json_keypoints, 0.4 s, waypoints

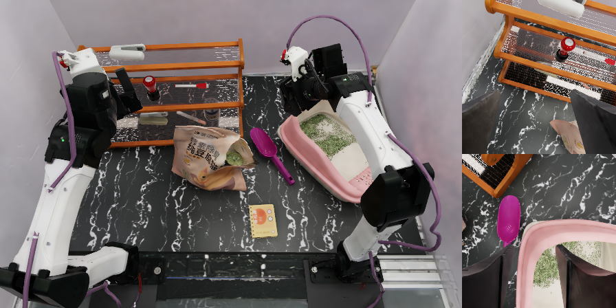R 421 -164 239, 57 43 -70, 65 -76 7, 53. L 332 305 356, 89 28 -35, 33 -94 10, 87. Camera -166 10 934, 51 1 -86, 0 -100 -1
{"right": {"points": [352.7, -215.5, 322.8, 397.5, -136.8, 236.0, 445.2, -192.1, 241.4]}, "left": {"points": [225.2, 270.9, 398.5, 350.2, 254.6, 361.7, 314.5, 354.7, 351.0]}}

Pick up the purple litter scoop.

{"right": {"points": [343.3, -184.8, 305.1, 404.2, -112.2, 222.9, 444.3, -172.9, 231.6]}, "left": {"points": [225.2, 270.9, 398.6, 350.2, 254.6, 361.9, 314.5, 354.7, 351.2]}}
